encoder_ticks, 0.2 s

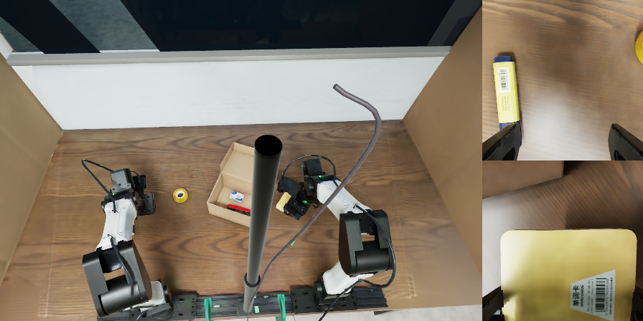R joints 3 92 54 -38 -14 -47, 312 -190 75, 21 26 -94, 80 -61 1, 79. L joints 17 83 52 -36 4 11, 311 335 111, 39 6 -92, 11 -99 -2, 57. Camera -119 28 1008, 56 -4 -83, -5 -100 1
2079,3093,2663,1611,1884,1509,79,2245,2990,2640,1634,2089,2169,57

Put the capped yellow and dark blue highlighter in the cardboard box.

2079,3093,2663,1611,1884,1509,63,2311,3009,2626,1666,2125,2220,56
